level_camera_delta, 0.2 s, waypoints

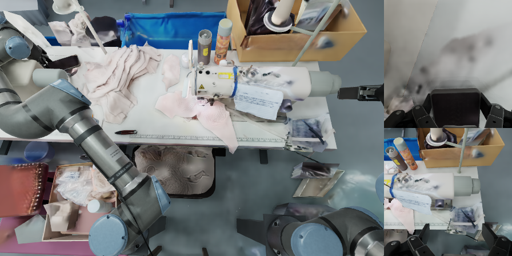R 422 483 285, 2 87 49, 100 -1 -3, 88. L -731 899 692, 10 99 6, -39 -2 92, 77. Camera 911, -1 93 37, 100 1 0

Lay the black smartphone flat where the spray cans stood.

R500500500 L499481500500500500510
